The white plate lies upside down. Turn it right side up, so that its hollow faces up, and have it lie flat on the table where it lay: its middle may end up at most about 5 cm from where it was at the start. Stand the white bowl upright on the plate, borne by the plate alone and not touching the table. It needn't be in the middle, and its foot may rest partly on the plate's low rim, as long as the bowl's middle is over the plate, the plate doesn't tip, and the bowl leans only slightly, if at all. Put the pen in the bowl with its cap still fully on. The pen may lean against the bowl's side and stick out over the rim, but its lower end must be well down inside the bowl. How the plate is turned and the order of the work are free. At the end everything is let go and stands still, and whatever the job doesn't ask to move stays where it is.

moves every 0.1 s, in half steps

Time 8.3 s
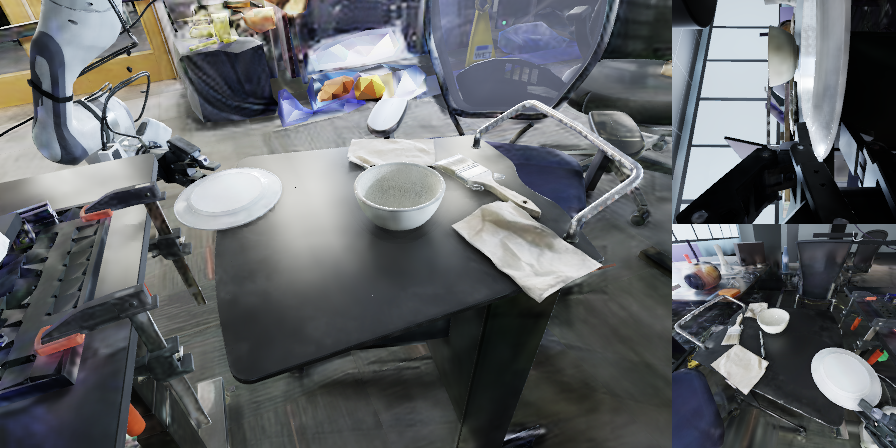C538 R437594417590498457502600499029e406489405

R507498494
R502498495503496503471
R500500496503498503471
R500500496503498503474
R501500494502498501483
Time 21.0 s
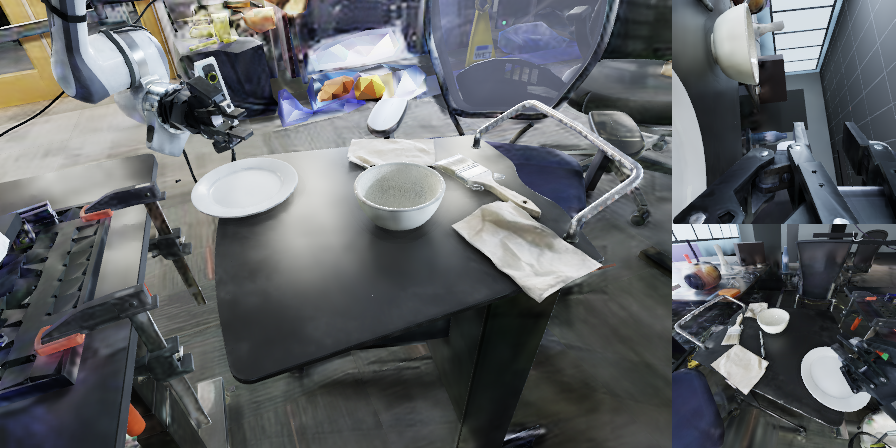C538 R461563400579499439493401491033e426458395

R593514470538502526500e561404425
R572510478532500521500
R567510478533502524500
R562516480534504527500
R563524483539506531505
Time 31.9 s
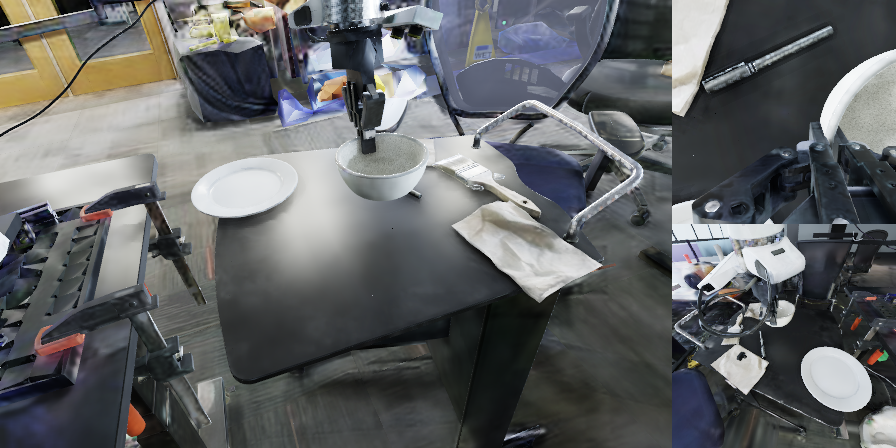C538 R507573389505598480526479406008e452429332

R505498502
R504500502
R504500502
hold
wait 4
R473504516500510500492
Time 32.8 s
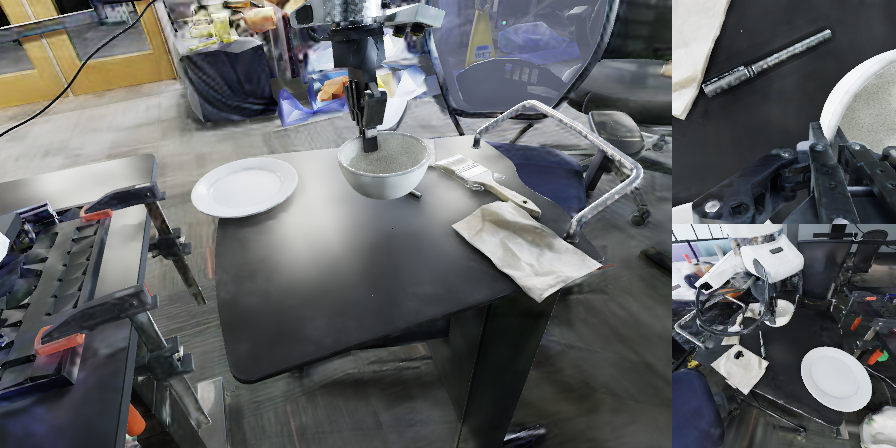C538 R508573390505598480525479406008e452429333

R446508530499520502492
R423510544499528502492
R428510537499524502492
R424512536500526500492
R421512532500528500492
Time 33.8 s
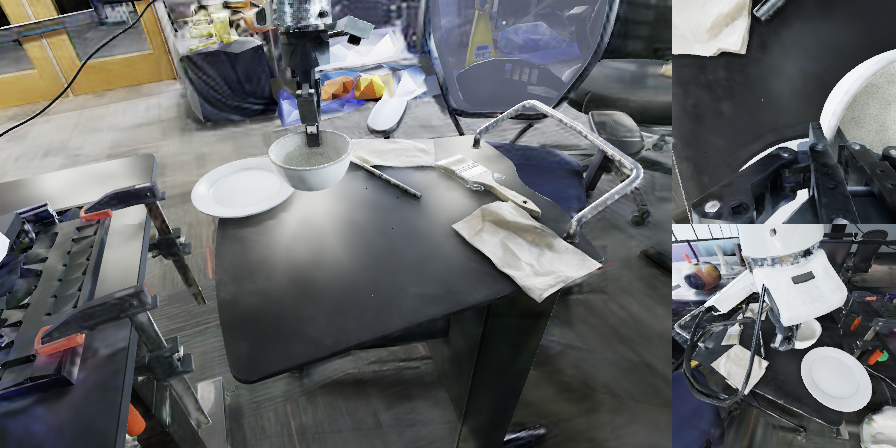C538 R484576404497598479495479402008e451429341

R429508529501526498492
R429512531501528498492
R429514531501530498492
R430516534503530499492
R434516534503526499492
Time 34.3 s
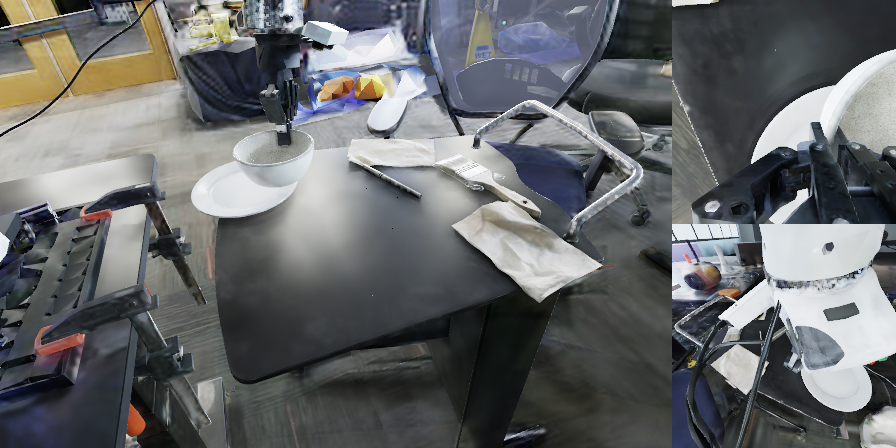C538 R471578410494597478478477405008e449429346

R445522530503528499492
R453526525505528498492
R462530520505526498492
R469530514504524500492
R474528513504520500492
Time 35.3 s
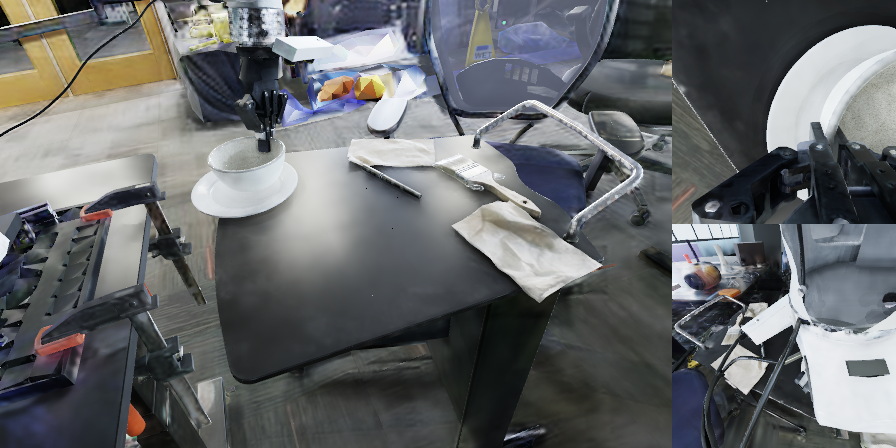C538 R462582414491597479460477411008e450432350

R496524509
R498520508
R500518509
R502516510
R502514510
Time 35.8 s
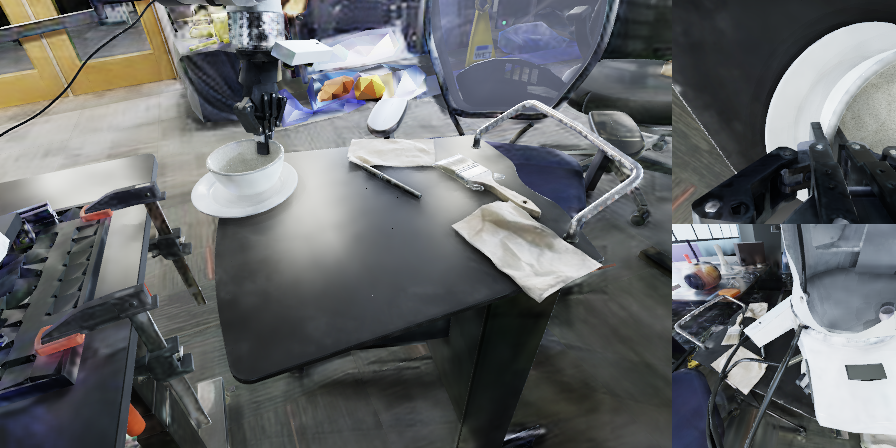C538 R462583414490597479459477412008e450432351

R502514510
R500514509
R502510505
R503506503
R502504501
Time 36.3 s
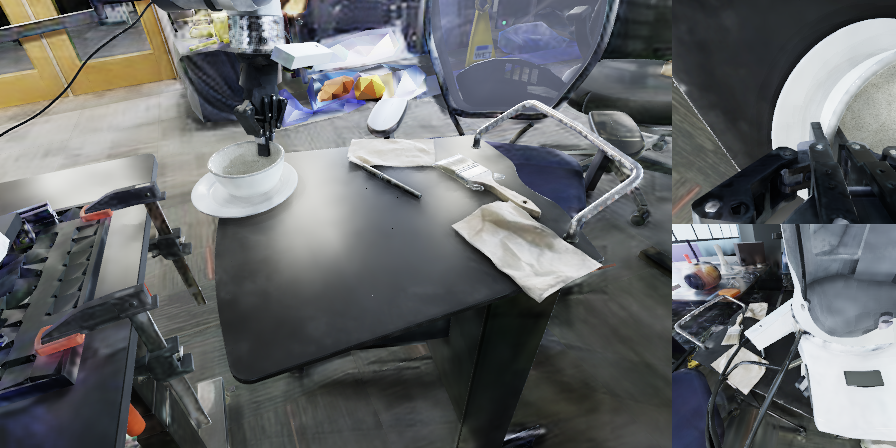C538 R461585415491598481459479412008e450433351

R502504501
R502504501502500501524
R502504501502500501524
R502504501502500501523
R498502499500500500513
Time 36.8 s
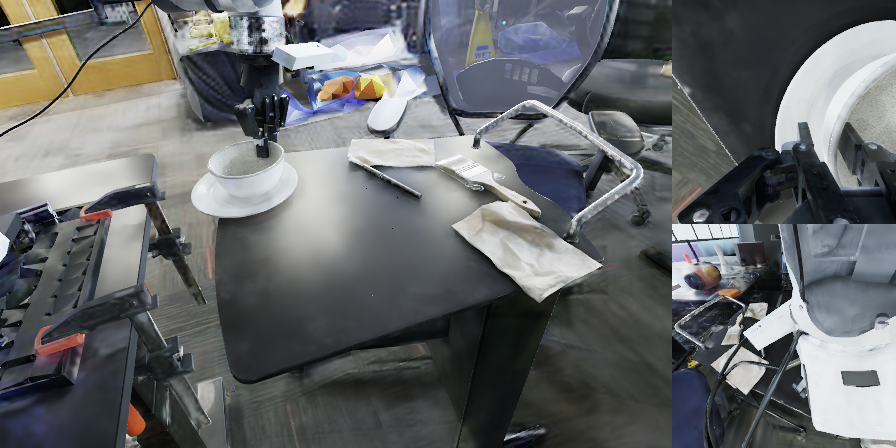C538 R462585416491598481458479411027e451433352

hold
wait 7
R501476503
R504456506
R507432510
R510414507
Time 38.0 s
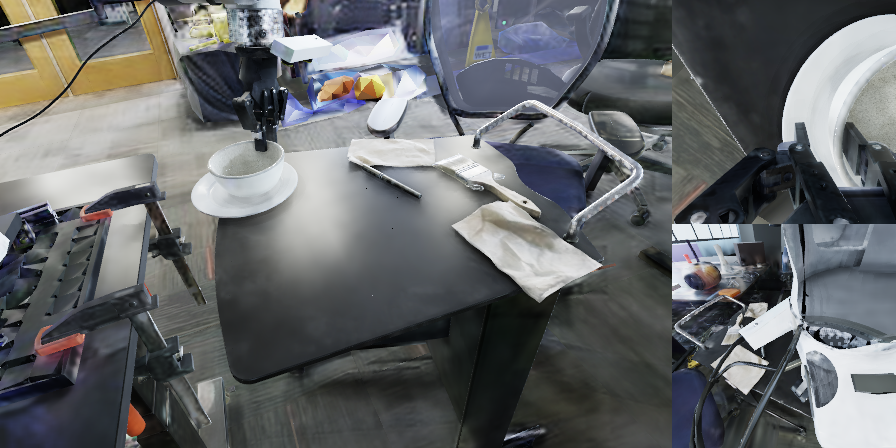C538 R462583418492598482458481411031e450432351

R536428488500504500500
R562450471500508500500
R576474458502512501500
R583492452504516502500
R589500455506516501500
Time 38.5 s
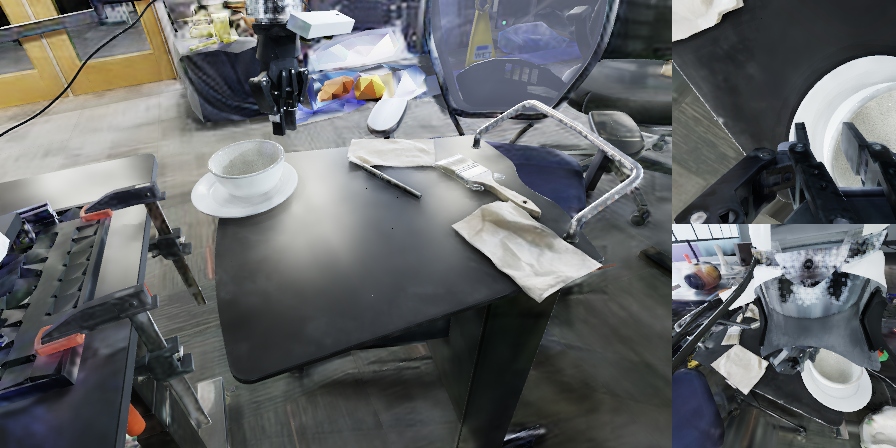C538 R472575416494599484451483414031e448428346

R586504462506516501500
R585510468509516500500
R586516471509516500500
R582520476511516501500
R584528475511516501500
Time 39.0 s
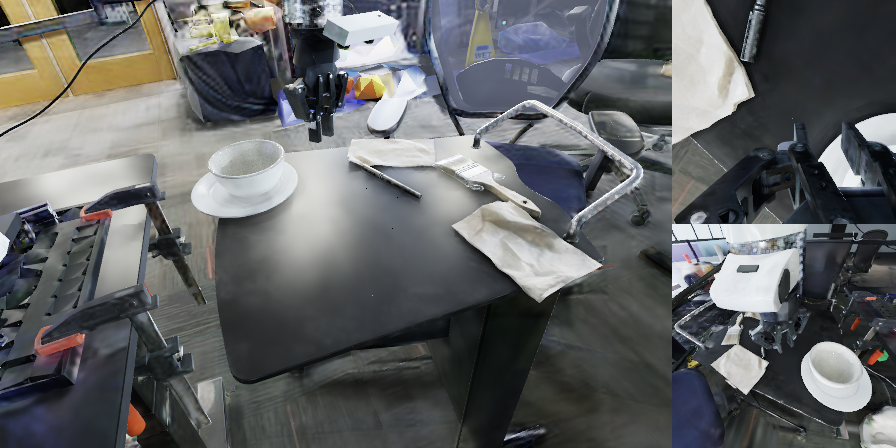C538 R490576408496599488440489421031e451429341

R587532474511516501500
R584536475511516501500
R585540473511516501500
R582542474511516501500
R577542476511514501500
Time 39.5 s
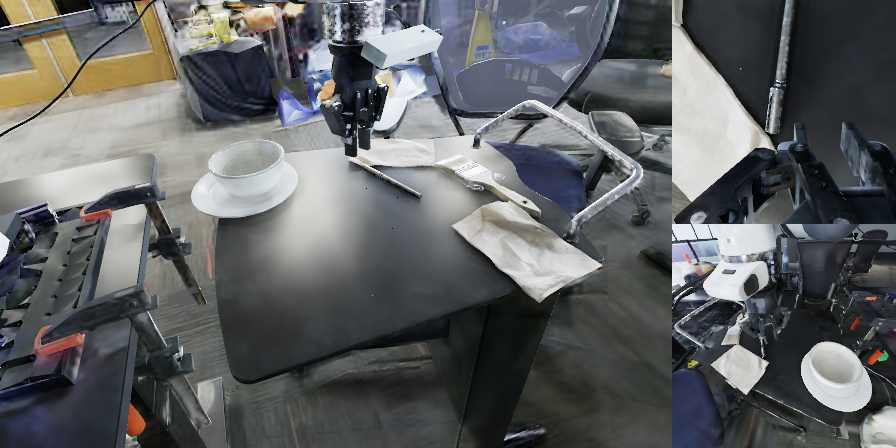C538 R503580402498600493431493428031e455434338

R560536484509510500500
R549536489509510500500
R541534492507510499500
R535532492507510499500
R532530493506510501500
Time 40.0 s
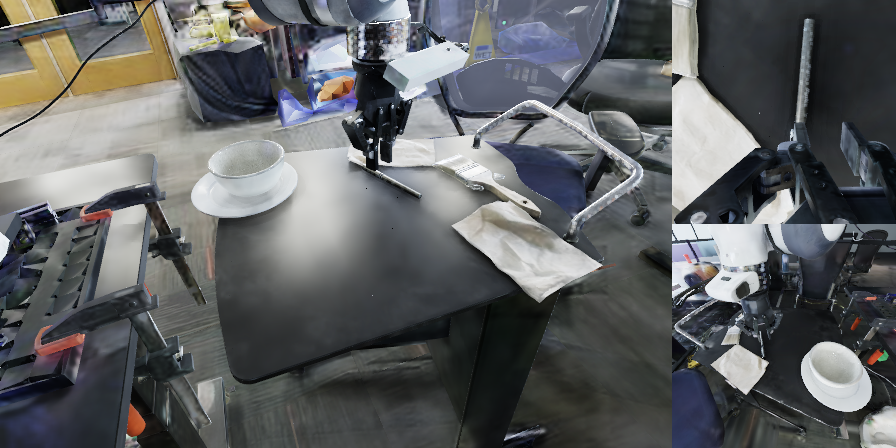C538 R513586399499600497426497433031e459440337

R527526493504510500500
R524522496504510500500
R522522495504510500500
R522520495504508500500
R521522492504508500500
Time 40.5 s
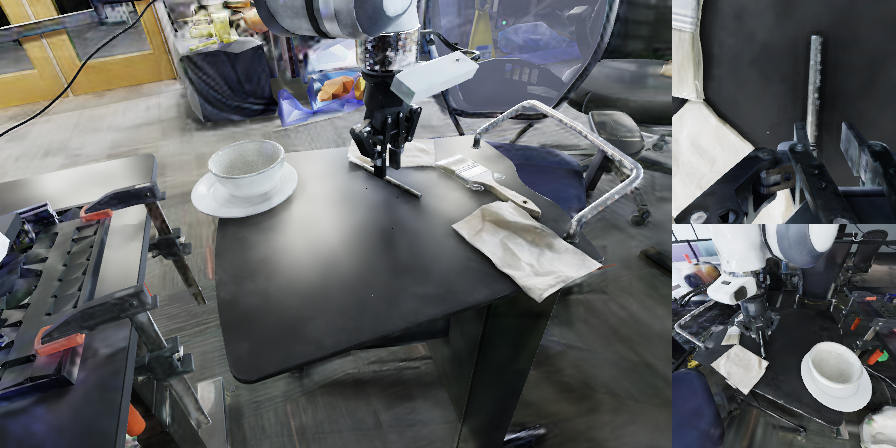C538 R516589398500600499423499437031e460442336

R518518495504506500500
R512514497503506499500
R510510498
R508508497
R508508497
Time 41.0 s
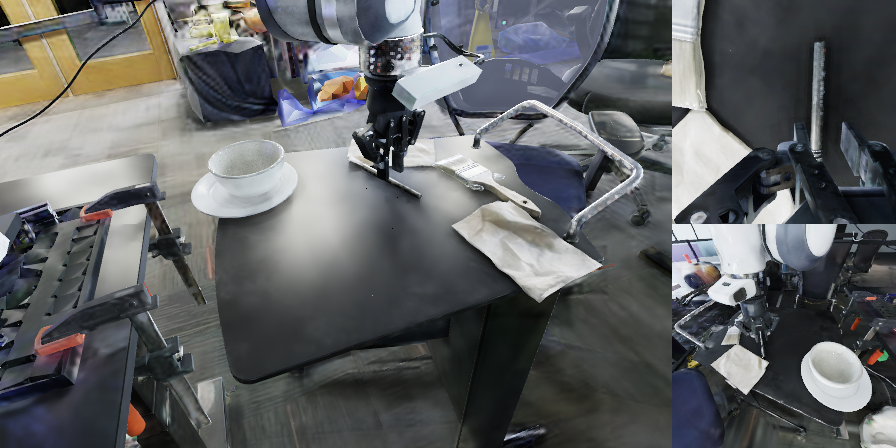C538 R517590398500600500421500439031e461443336

R508508497
R507508499
R504506500
R502504501
hold
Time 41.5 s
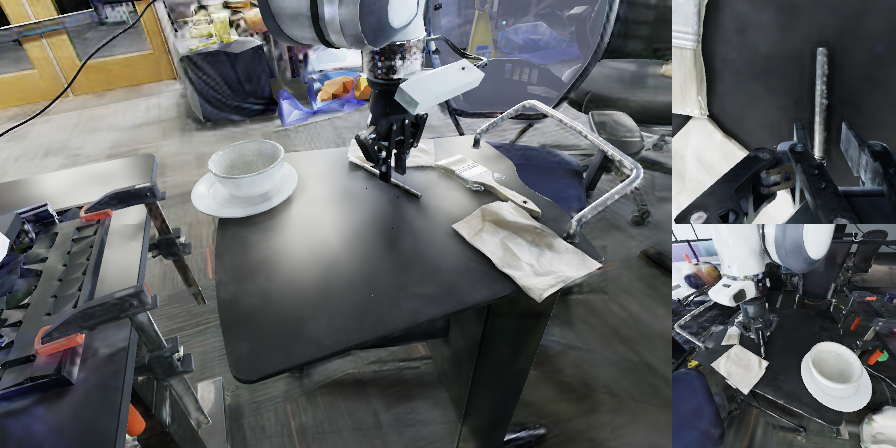C538 R518591397500600500421500439031e462444336

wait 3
R498508504
R497518507500498500500
R497522507
R498522505
R501516503
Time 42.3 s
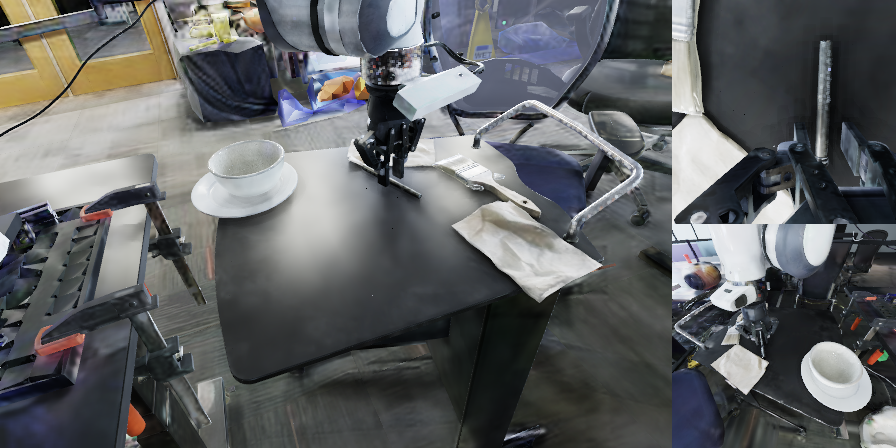C538 R517593398500600500421500439031e462446337

R504510502
R504504500
hold
hold
hold
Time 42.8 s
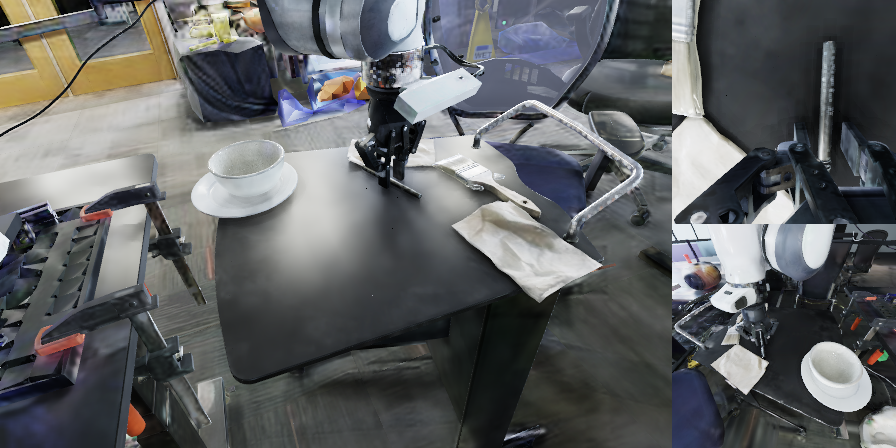C538 R517594398500600501421500439031e463447337

R500502500500498500469
R500502500500500500469
R500502500500500500472
R500500500500500500481
R500500500500500500491
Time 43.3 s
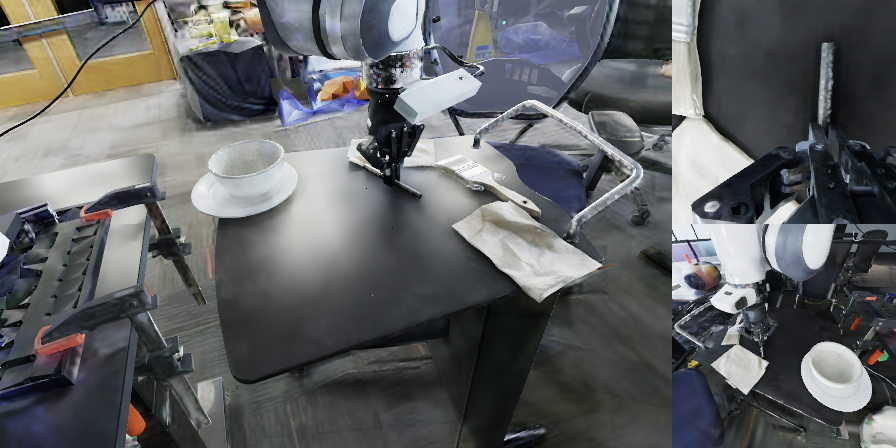C538 R517594398500600500421500438008e463447337

R500500500500500500491
R500500500500500500491
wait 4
R500472500
R500444500
R491400500
R479362497
R471382487
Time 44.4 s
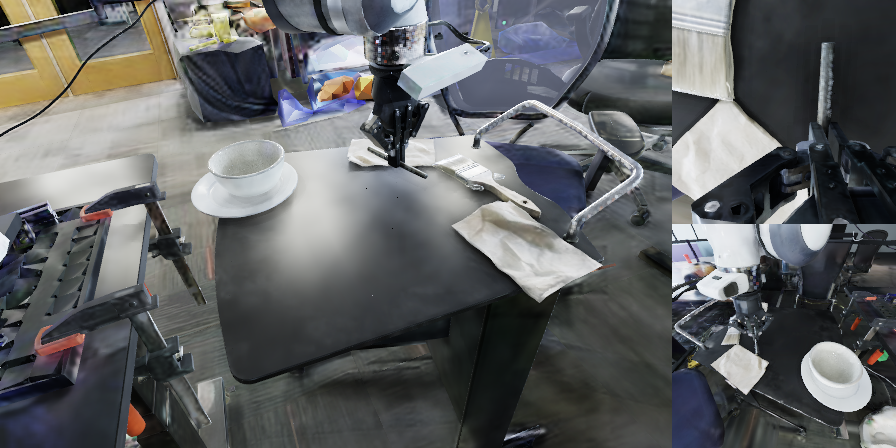C538 R520587401502600502421503439008e461443336

R464416477496498505491
R462454474495498506491
R462480476496498509491
R467490481498498508491
R473488483498498508491
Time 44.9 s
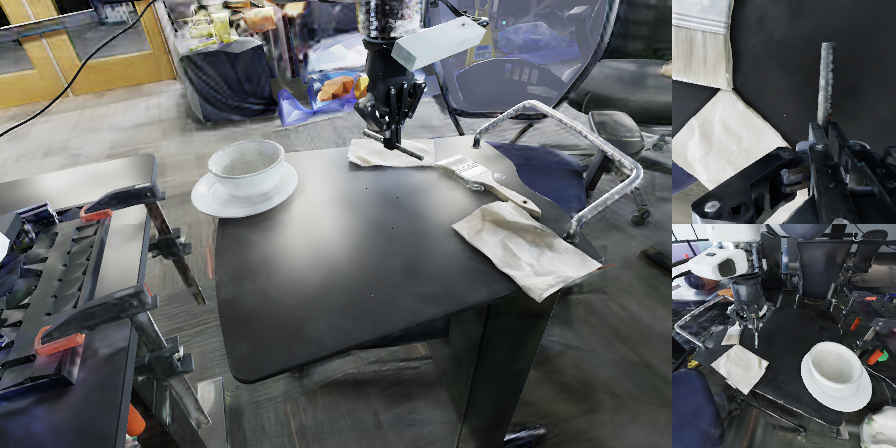C538 R518578400502600501421502439008e457436335

R481486485499498506491
R487486490
R494488495
R498494499
hold
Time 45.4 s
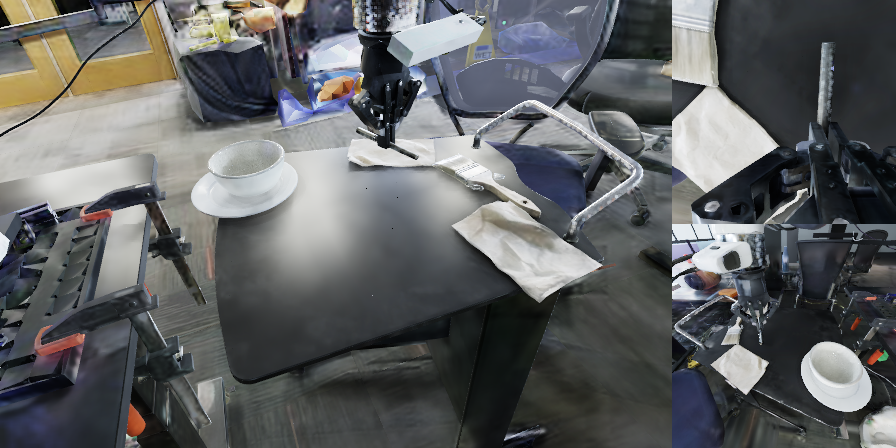C538 R515576398500600500421500439008e456434333

hold
R504504502
R504504502
R504504502
R504504502
R504504502
R504504502
R504504502
R504504502
R504504502
R504504502
R504504502
R503504503
R503502503
R503500503
hold
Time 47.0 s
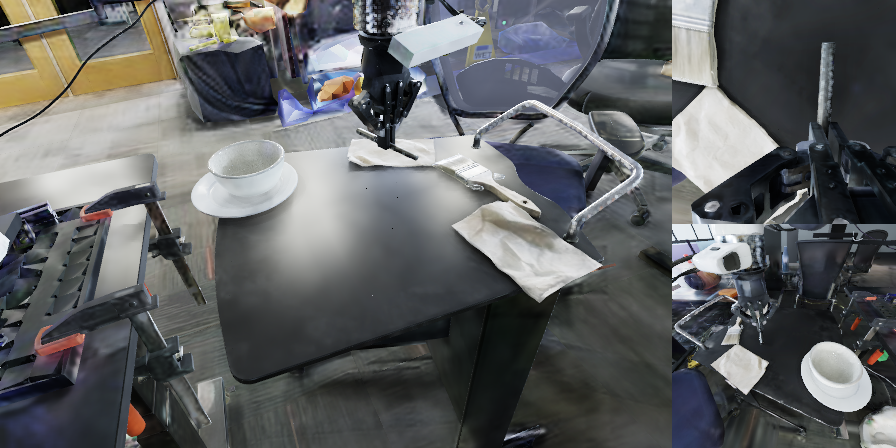C538 R515576398499600501421500439008e456434333

hold
hold
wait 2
R472492509503500503491
R444484516508500506491
R419476522511500509491
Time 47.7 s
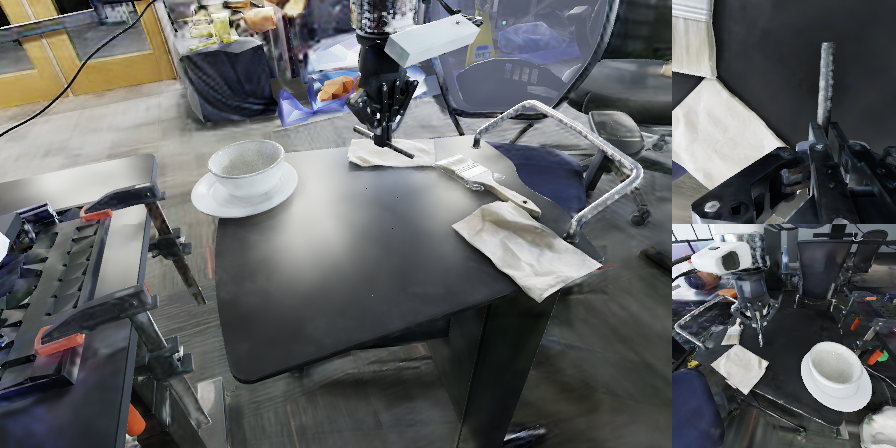C538 R512576401498600502421499439008e456434333

R403466519513500510491
R398456512513500510491
R398452506512502508491
R397450504512502508491
R395452503512502508491
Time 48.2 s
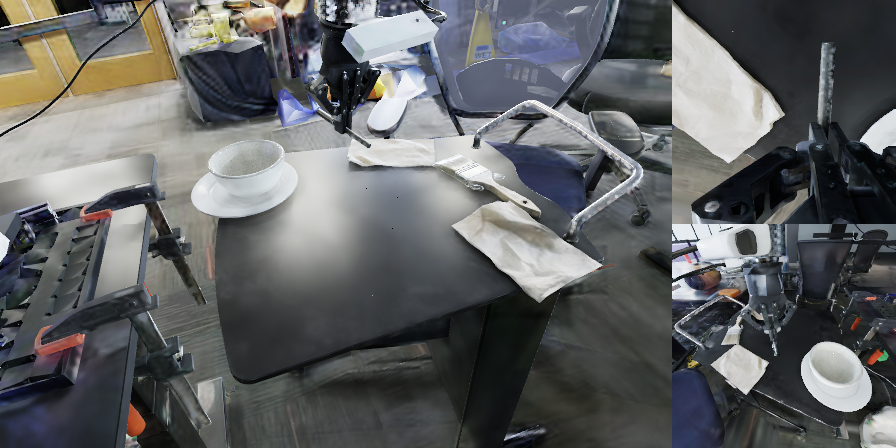C538 R496571407489599511420498439008e452429330

R398454502512500508491
R397458499512500508491
R397462499512500508491
R398468497512502508491
R396476496514502508491
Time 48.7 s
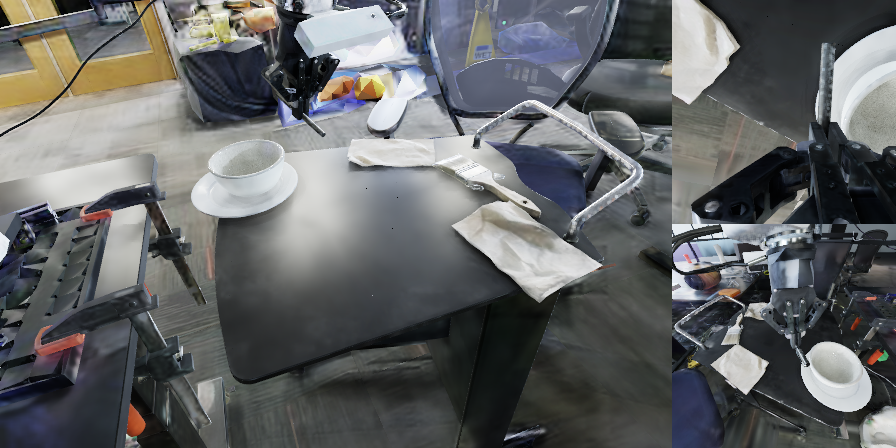C538 R478565412481596520420497440008e448424325

R395484494514502508491
R396492492516500509491
R401510486518500508491
R404526485521500512491
R407536486525500513491
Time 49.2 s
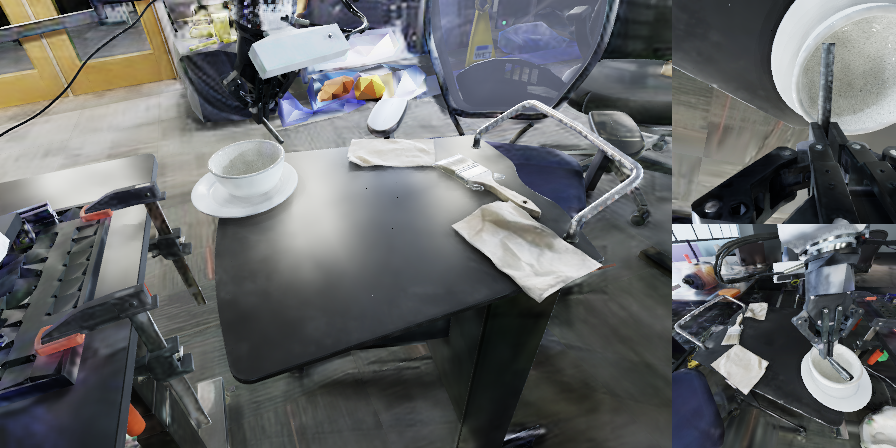C538 R461567412475593528421497439008e448424320

R433528493519502511491
R452534494522500510491
R468538494520500509491
R475540493521500507491
R476538495519500507491
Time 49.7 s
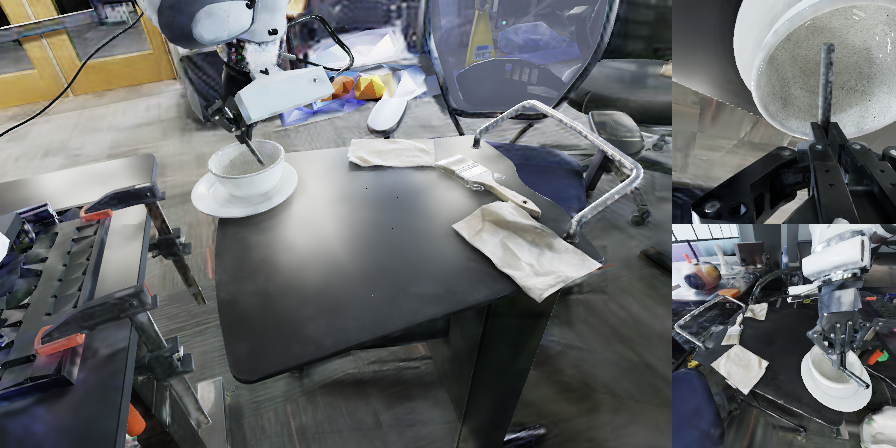C538 R454574410468587537421497439008e454433314

R479532497517498506491
R482524501515498505491
R488516501513498501491
R495512502509500500491
R498512504508500497491
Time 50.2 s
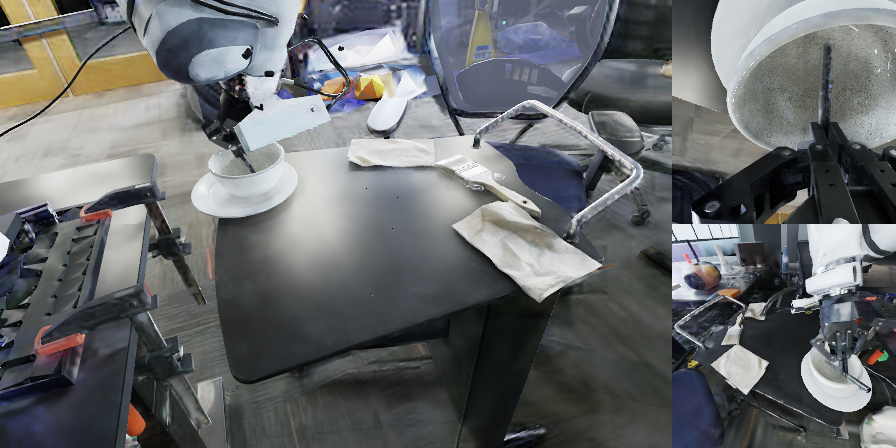C538 R451579410464583542421497439008e458440310

R501512503506498496491
R501510503504498495491
R501510503
R500506504
R500502504
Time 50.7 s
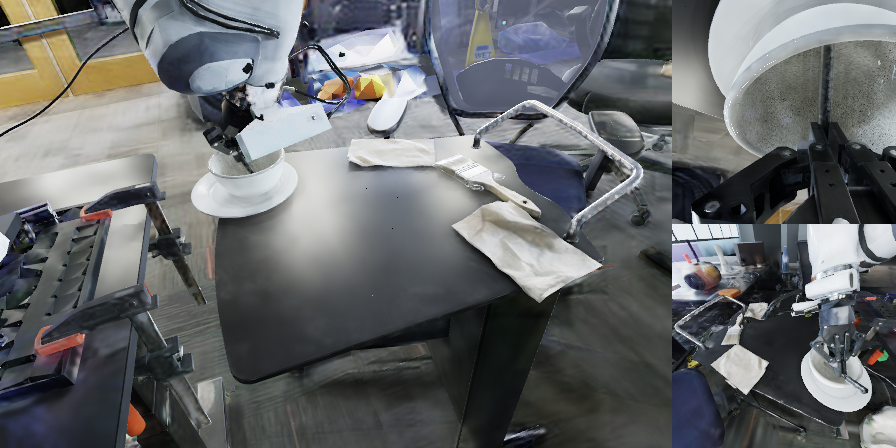C538 R451581409464582544421498439008e459443309

R500500504
hold
hold
hold
hold
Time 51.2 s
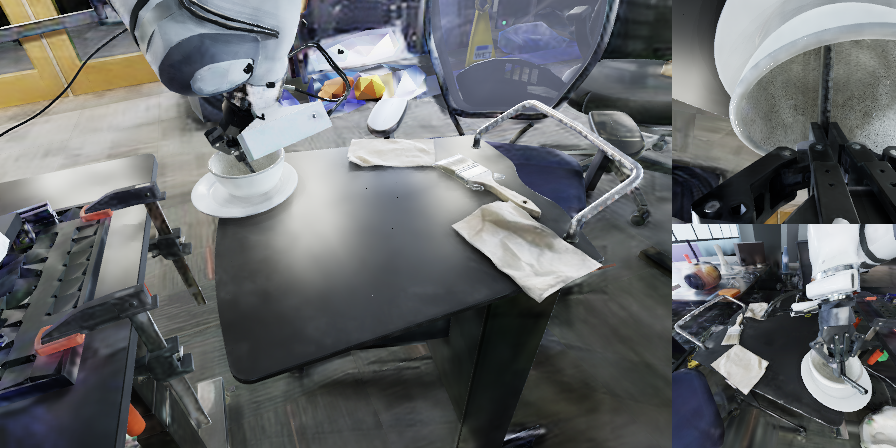C538 R451582410465583544422500438008e460443309

hold
hold
R496498498
R496498498499502502514
R496498498499502502514
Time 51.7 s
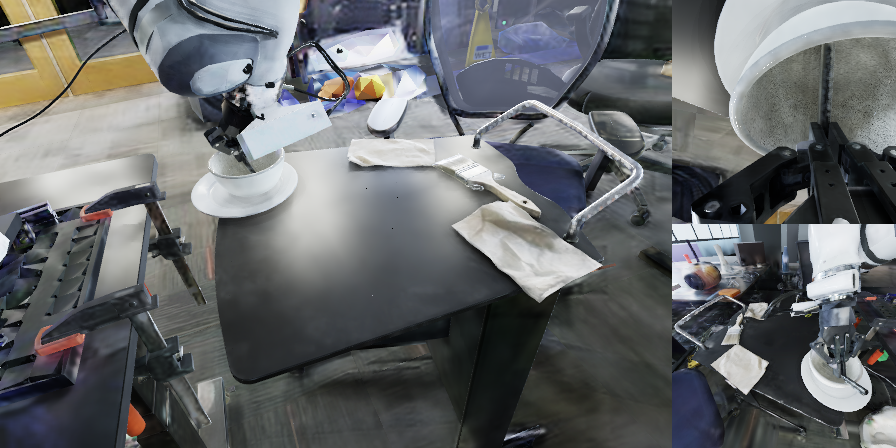C538 R451582410465583544422500438012e460443309

R499498497499502502514
R501498498500502500506
hold
hold
hold
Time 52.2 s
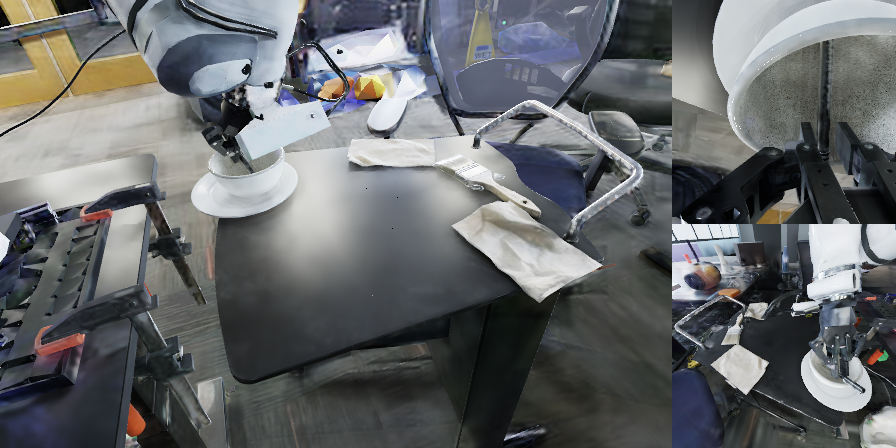C538 R451581410466583544421500439022e460443309

hold
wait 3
R502482495
R506464492
R511434485500498500530
R513412475497498501530
